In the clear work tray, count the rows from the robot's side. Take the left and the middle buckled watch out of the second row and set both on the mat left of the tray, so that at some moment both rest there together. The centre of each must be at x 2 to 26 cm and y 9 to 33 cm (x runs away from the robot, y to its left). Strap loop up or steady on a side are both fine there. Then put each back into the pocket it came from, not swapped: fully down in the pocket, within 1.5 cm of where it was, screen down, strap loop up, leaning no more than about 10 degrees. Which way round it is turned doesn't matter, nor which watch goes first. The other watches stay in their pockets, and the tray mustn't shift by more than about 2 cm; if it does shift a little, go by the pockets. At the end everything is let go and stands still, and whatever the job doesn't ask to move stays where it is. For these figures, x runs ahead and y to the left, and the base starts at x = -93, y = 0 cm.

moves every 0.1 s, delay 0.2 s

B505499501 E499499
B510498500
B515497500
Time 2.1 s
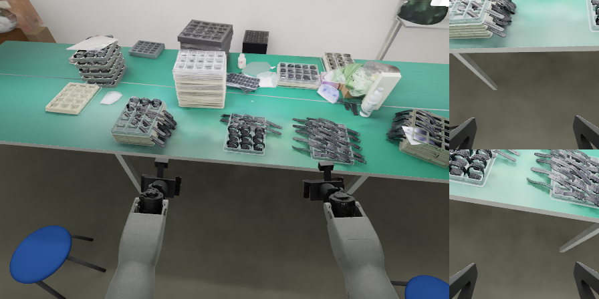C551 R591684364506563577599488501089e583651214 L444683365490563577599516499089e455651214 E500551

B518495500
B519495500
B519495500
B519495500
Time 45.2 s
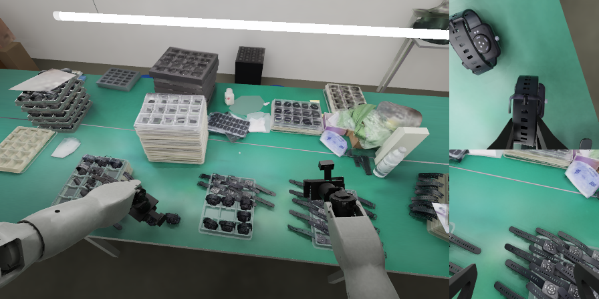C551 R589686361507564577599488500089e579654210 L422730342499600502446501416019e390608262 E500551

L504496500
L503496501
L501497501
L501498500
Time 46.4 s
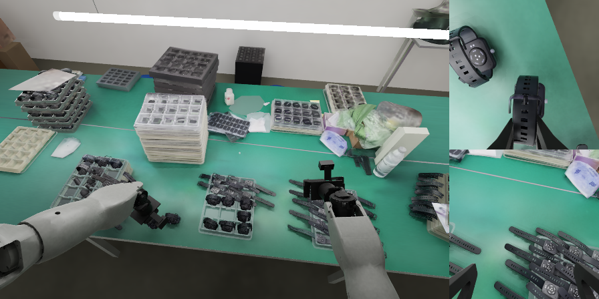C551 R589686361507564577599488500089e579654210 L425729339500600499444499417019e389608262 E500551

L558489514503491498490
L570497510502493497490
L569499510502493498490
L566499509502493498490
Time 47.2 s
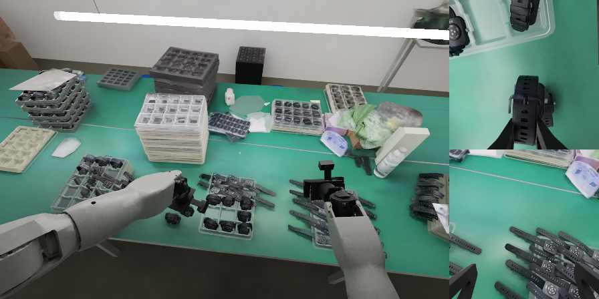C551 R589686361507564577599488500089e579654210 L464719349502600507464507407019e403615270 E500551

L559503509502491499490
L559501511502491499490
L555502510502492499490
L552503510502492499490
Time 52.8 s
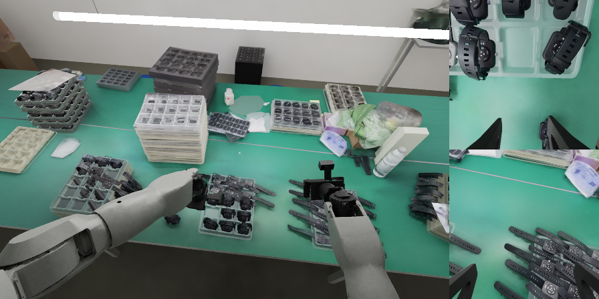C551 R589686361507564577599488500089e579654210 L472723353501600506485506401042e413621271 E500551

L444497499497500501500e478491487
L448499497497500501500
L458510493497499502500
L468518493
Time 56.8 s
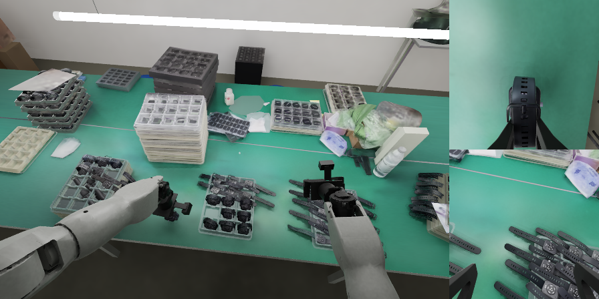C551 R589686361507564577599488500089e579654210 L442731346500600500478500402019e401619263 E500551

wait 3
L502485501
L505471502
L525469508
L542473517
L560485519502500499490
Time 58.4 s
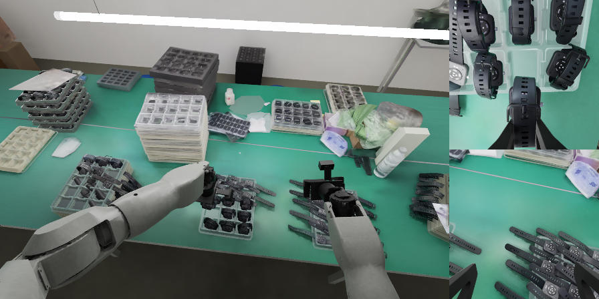C551 R589686361507564577599488500089e579654210 L485722356501600500480501402018e424624276 E500551

L496529494e518512493
L499522493
L500514496
L501505500
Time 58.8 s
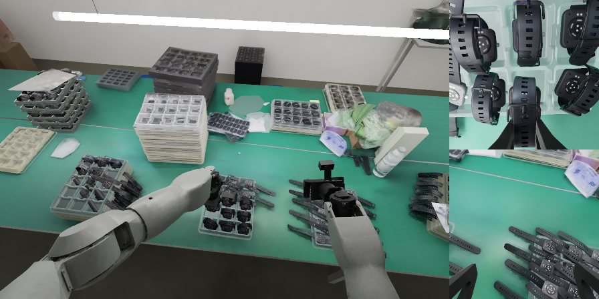C551 R589686361507564577599488500089e579654210 L487731356500600500480501402018e432627276 E500551

L501501502
L499500502
L498500502
L499500502
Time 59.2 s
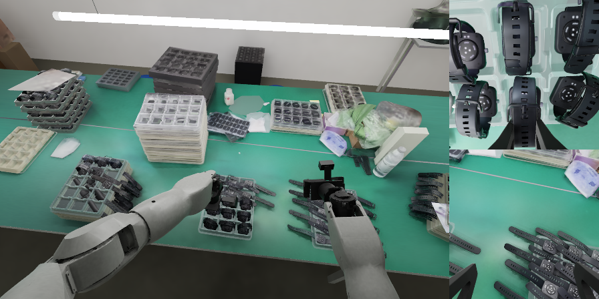C551 R589686361507564577599488500089e579654210 L488734354500600500480500402018e433629275 E500551

L499500502
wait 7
L498502501
L497506500
L496507499
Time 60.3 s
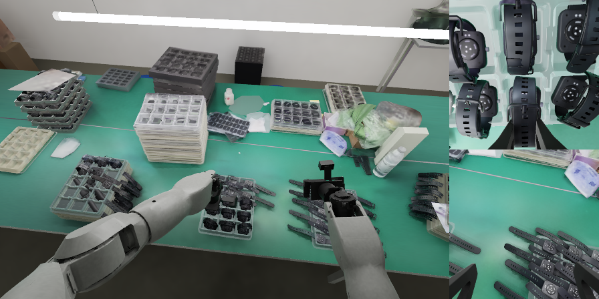C551 R589686361507564577599488500089e579654210 L487735355500600500480500402018e434629275 E500551

L499505498
L500505498
L501506497
L501507496
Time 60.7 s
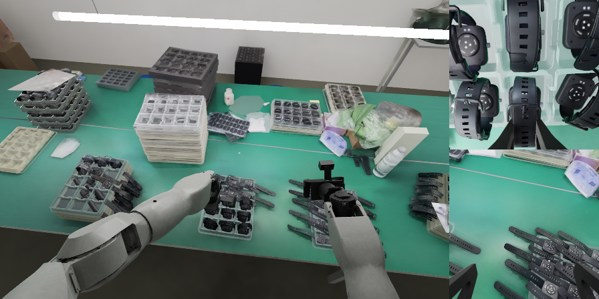C551 R589686361507564577599488500089e579654210 L486737356500600501480501402018e435629275 E500551

L501505496
L500503496
L500501497
L500500498
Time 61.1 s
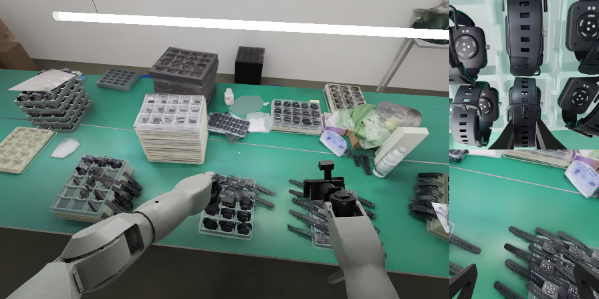C551 R589686361507564577599488500089e579654210 L487738356500600501480501402018e437630275 E500551

L500500498
L500500498
L500500498
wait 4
L500499500500500500526
L500499500500500500526
L500499500500500500519
hold
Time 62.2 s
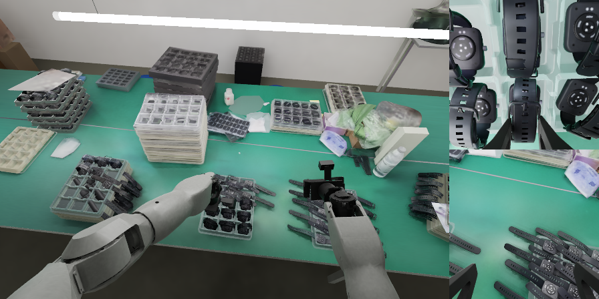C551 R589686361507564577599488500089e579654210 L487739355500600501480501402032e437630275 E500551

hold
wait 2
L500485500
L500471500
L499453500500499500500
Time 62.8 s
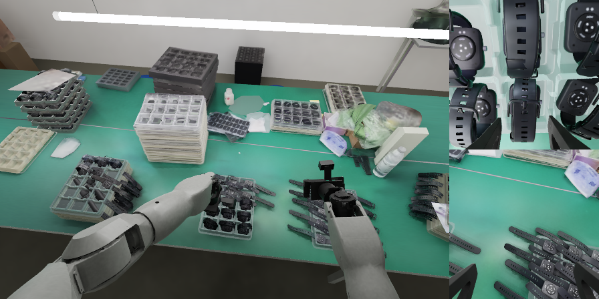C551 R589686361507564577599488500089e579654210 L487739355500600501480501402043e436629275 E500551

L497443503500497500500
L497446506501497500500
L498456507502497500500
L499476502
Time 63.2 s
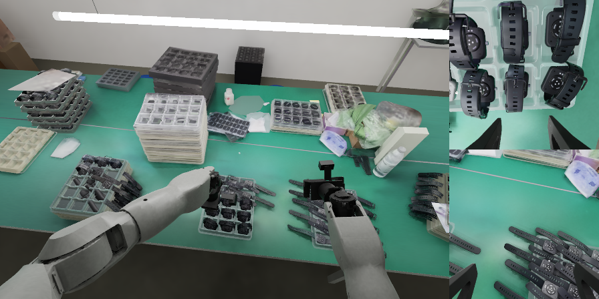C551 R589686361507564577599488500089e579654210 L487724353500600499483499401043e427626275 E500551

L501490499
L500498496
L501498496
L501497498
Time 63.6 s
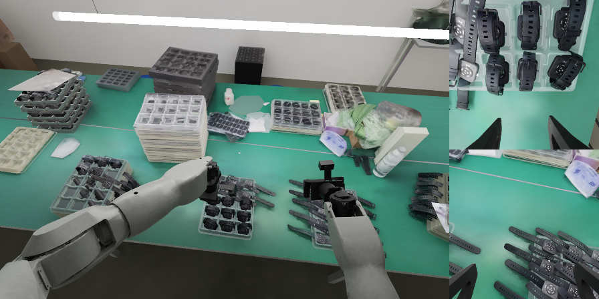C551 R589686361507564577599488500089e579654210 L486716356500600501485501401043e423623276 E500551

L501496498
L501497499
L501498499
L500498500
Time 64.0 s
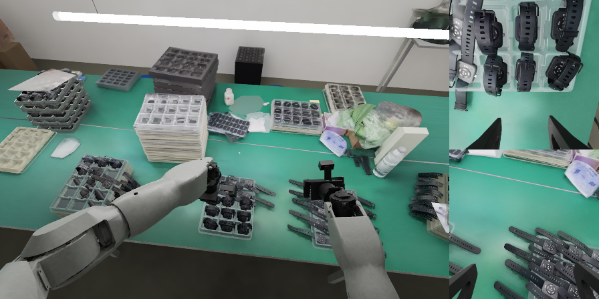C551 R589686361507564577599488500089e579654210 L486715356500600501485501401043e423623276 E500551

L500498500
hold
hold
L500498501
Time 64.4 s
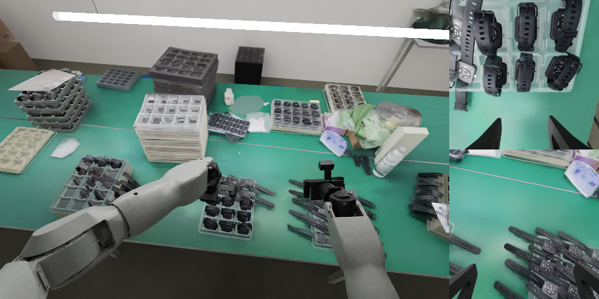C551 R589686361507564577599488500089e579654210 L486715356500600500485500401043e422623276 E500551

hold
hold
hold
hold
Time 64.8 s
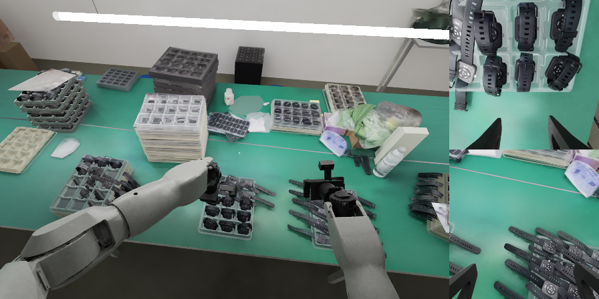C551 R589686361507564577599488500089e579654210 L486715356500600500485500401043e422623276 E500551

hold
hold
hold
hold
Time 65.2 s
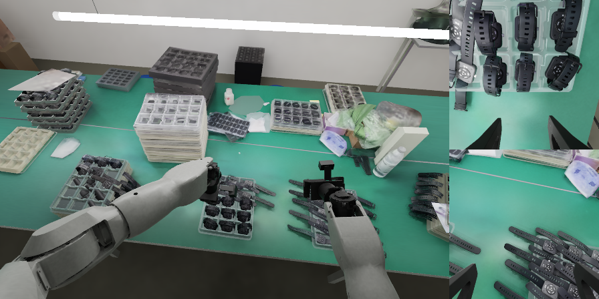C551 R589686361507564577599488500089e579654210 L486715356500600500485500401043e422623276 E500551

done
